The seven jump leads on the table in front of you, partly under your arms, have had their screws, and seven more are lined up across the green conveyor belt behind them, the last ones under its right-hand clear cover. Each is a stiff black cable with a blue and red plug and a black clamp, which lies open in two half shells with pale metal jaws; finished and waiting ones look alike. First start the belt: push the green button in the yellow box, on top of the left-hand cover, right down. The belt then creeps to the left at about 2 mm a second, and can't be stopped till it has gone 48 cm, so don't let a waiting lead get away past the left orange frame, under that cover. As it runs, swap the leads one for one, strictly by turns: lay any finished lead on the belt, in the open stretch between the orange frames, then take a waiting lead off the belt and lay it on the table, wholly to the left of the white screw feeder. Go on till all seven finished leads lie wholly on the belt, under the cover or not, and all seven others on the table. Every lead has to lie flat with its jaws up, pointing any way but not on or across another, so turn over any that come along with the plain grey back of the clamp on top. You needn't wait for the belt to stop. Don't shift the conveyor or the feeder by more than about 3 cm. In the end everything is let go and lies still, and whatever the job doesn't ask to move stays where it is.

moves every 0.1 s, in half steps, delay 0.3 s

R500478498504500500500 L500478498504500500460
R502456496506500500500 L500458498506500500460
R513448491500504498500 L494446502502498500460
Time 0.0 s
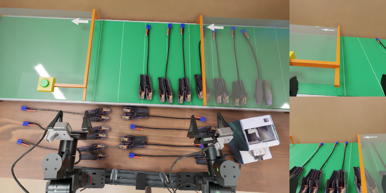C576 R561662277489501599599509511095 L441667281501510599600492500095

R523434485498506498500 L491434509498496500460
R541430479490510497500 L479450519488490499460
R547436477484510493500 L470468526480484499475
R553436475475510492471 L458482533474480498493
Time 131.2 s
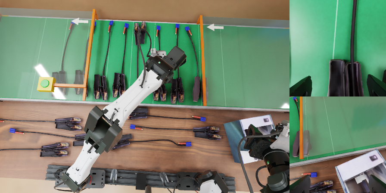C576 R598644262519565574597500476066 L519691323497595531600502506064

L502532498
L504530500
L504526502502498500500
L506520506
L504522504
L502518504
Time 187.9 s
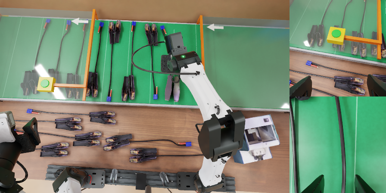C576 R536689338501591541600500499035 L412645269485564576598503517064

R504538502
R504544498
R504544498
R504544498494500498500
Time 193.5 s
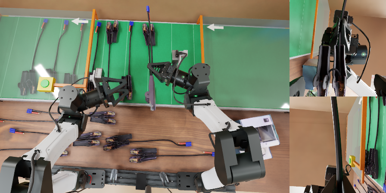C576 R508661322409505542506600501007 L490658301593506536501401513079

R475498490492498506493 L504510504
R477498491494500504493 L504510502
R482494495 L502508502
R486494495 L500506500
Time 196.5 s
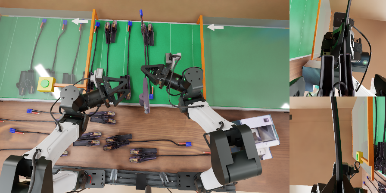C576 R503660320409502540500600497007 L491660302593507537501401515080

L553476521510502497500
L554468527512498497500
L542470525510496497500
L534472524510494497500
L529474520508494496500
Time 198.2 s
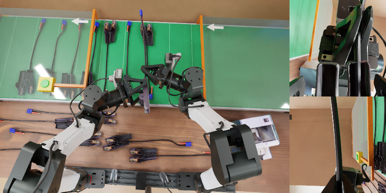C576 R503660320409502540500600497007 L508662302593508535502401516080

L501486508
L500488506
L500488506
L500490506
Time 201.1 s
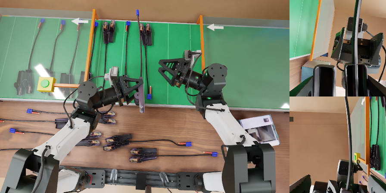C576 R522654317410511543510599496065 L504660303594513532508402518056

R548500471524502466500 L501472478533528516490
R553482479536502464500 L503474480541532513490
R560490472526506460500 L502492476535536518490
R553498481522506467500 L503494480531530512490
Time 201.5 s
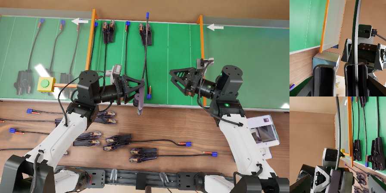C576 R531654309414523546527596501065 L505660301595523521521403513056

R557494482526508462500 L505496484539534512490
R564504474517510459500 L507510480531536516490
R555508481514508465500 L507508482529532510490
R559502482518508463500 L509506485537534510490
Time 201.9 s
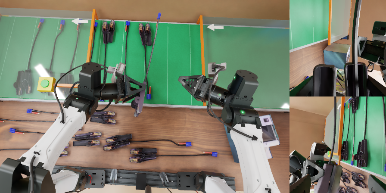C576 R539652303420533550542591507065 L505661298594533510532406504056

R564508472511510459500 L513510479533538514490
R555508479508510467500 L513510483531532510490
R559500478514510463500 L513514485535534510490
R566504470510512461500 L511520481531536514490
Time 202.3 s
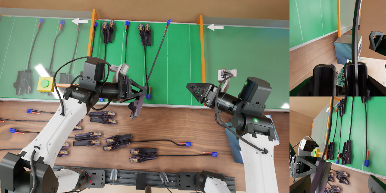C576 R548652296430545555557582506065 L505664295590543499543410494056

R557506476506510468500 L511516485527530508490
R559502476508510465500 L511520487529532510490
R566504468504512462500 L509524481527534514490
R555506475502512470500 L509520485523528509490
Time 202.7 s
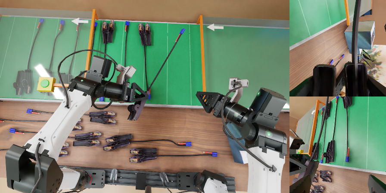C576 R557651291442553562572570506065 L506667293585552491549416477056

R559500474504512466500 L511522485525530510490
R566506466502514464500 L509524481525534512490
R556506472500512472500 L511518485521528509490
R558502470502512468500 L509524485523530509490
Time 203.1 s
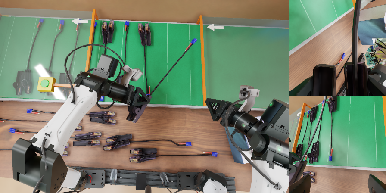C576 R565650285456560567582557504065 L506671290578560486553423464056

R566502466500514466500 L509528483523532513490
R554502473498512472500 L509522483519528509490
R558498470500512470500 L509526483521530511490
R566500464498516466500 L507530482523532513490
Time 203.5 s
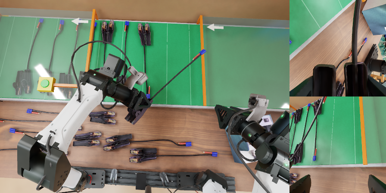C576 R574649278473565571591542497065 L507674288570569482553432449056

R554502471498514474500 L507524486519528509490
R554500469498514472500 L509528483519530511490
R564502462496516470500 L507532482523532513490
R552506469495514478500 L507526484517526509490
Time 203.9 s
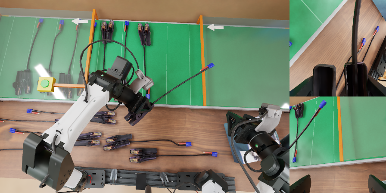C576 R583647273491566575596525490065 L509678286562576481550443435056

R544506471495512480500 L507526482521528509490
R544508473495512480500 L507530482525532510490
R544508473495512482500 L508532475531538512490
R539510478495510486500 L506534472533540512490
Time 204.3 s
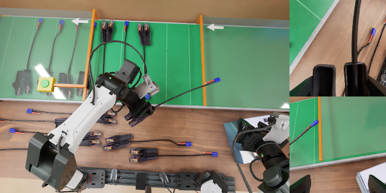C576 R591645267507565576598511482065 L510682284555582483545454423056

R529512486496506494500 L500538470533540514490
R522512493496504498500 L498536470533540514490
R514514499 L498536470533540514490
R508514501496502506500 L498538470533540514490
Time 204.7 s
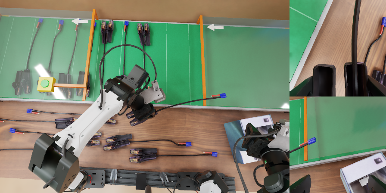C576 R597643263519563575597499476065 L512687282546588488532471410056

R508514501496502506500 L496542470533540514490
R508514501496502506500 L494546470531540516490
R508514501496502506500 L491550477525532512490
R508514501496502506500 L489550483517524509490
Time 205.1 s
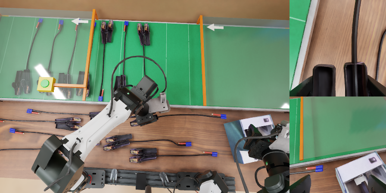C576 R597643262520563575597498476065 L514694279537593496515489402056

R504510502 L487548485508516507490
R504510502 L487546483504512506490
R502508500 L489546481500510504490
R500506500 L487548477494508506490
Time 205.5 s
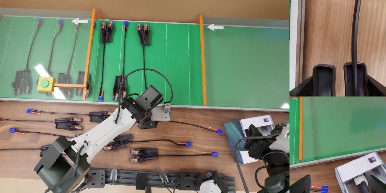C576 R598643262520563575597498476065 L515700278533594503504502400056

R500504500 L487546477492506506490
R500504500 L489544479494506504490
R500504500 L489540479494506504490
R500504500 L489540477494506504490
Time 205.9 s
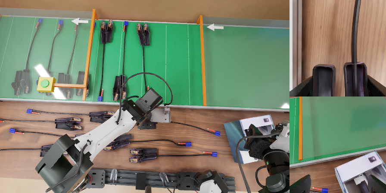C576 R598643262520564575597498475065 L515704279533594505502505400056

L489540477492506504490
L489534477492506504490
L489530477492506504490
L489524479494506502490
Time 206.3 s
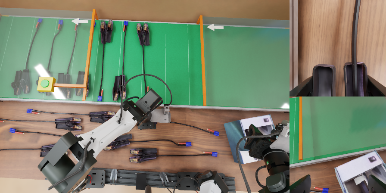C576 R598643262520564574597499475065 L515707279533594505502505400056

L489524479494506502490
L489524477494506504490
L489522479494504504490
L491518483494504502490
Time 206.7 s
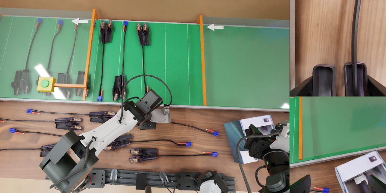C576 R598644262520564574597499475065 L515708279533594505502505400056

L495510488
L500504494
L502500496
hold
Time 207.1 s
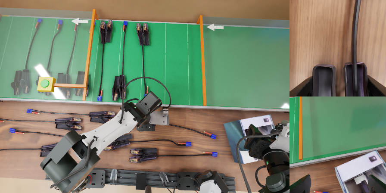C576 R598644262520564574597499475065 L513710276531595503500503400056

hold
hold
hold
hold
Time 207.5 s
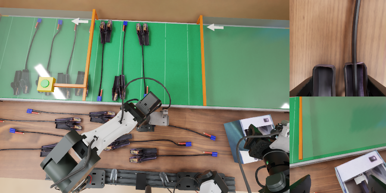C576 R598644262520564574597499475065 L513711276531595502499502400056

L504490506502500498519
L509482509504500496519
L515466515508500494513
L519450521509500491500
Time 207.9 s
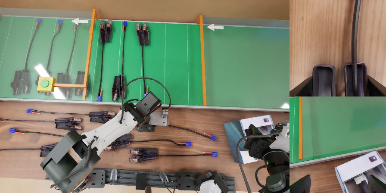C576 R598644262520564574597499475065 L513711276531595502499502400061

L517430521511500491500
L517412521511500491500
L505394516509496491500
L497384512509492491500
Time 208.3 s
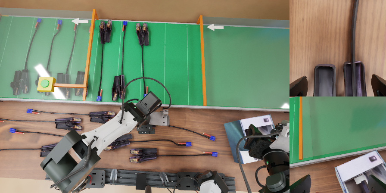C576 R598644262520564574597499475065 L514709276532595501499502400074

L470402506505482490500
L448422503505472488500
L444450502499470492500
L428458495498462494500
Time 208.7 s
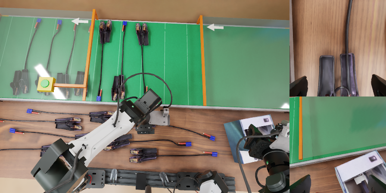C576 R598644262520564574597499475065 L512697275533594503500503400074

L424454495498458492500
L422444495499458490500
L434440500501460490500
L456448499499472492500
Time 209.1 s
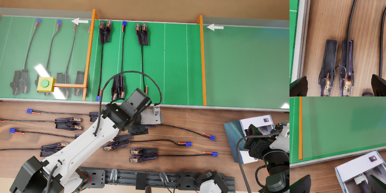C576 R598644262520564574597499475065 L502690274536593508515503401074

L472452498498480496500
L484462499498488498500
L493460508502490498500
L499458516506490496500
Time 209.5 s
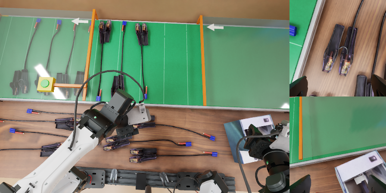C576 R598644262520564574597499475065 L494683273538591513529502404074

L499462516506492496500
L497468514506492496500
L497470512506492496500
L497470512506492496500
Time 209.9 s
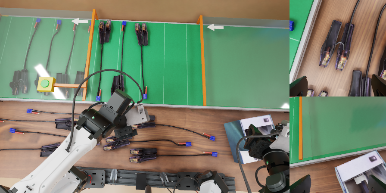C576 R598644262520564574597499475065 L494681273537592512530500405074

L497470512506492496500
L497474512506494496500
L499484508504496498500
L498496502
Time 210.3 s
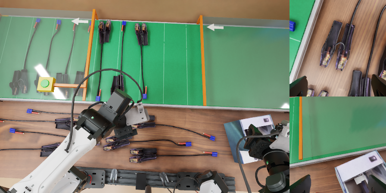C576 R598644262520564574597499475065 L494679273538591513531501405074

hold
hold
hold
hold
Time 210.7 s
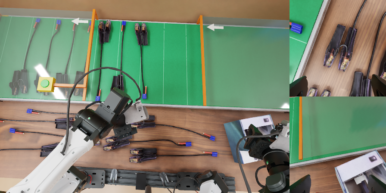C576 R598644262520564574597499475065 L494677274539591515533502406074

hold
hold
hold
hold
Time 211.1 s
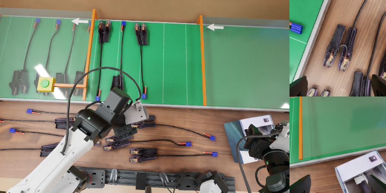C576 R598644262520564574597499475065 L494677274539591515533502406074

hold
hold
hold
hold
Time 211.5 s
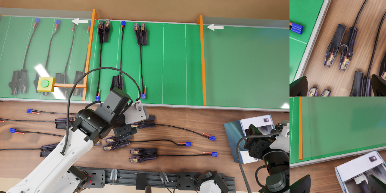C576 R598644262520564574597499475065 L494677274539591516533502406074

done
